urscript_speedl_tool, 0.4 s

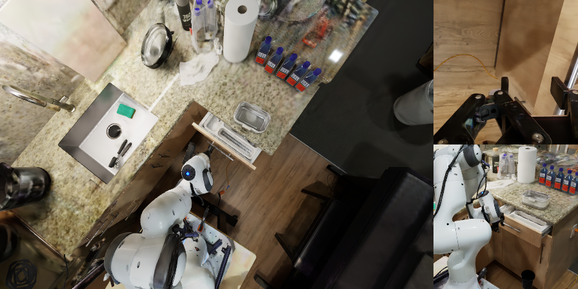R -50 1035 56, 23 92 32, 41 -39 83, 50. Camera 1082, -1 99 10, 100 1 0

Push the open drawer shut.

speedl(in_tool([-0.023, 0.172, 0.102, -0.29, -0.06, 0.17]), a=5)
rq_move(103)
